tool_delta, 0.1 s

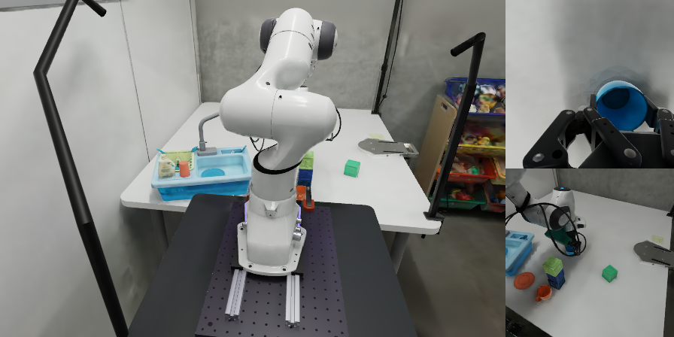R 192 700 1294, 1 100 0, -96 1 27, 58. Camera 725, 0 50 87, 100 0 0

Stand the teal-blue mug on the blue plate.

R500500499500501500459
